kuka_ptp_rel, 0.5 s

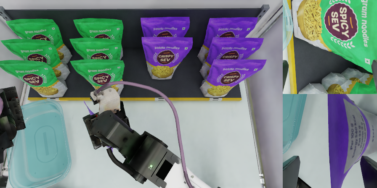R joints 56 111 129 -59 4 29, 269 108 324, 48 59 -64, 52 -79 -33, 61. L joints 3 79 93 -63 -36 -87, 338 398 330, 50 62 -61, 77 1 64, 85. Camera 181 -22 902, 32 2 -95, 2 -100 -1

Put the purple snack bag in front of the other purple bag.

R: PTP_REL {A1 2.50, A2 3.44, A3 -3.14, A4 3.47, A5 4.69, A6 -1.12}
R: GRIP(60.3)
L: GRIP(85.4)
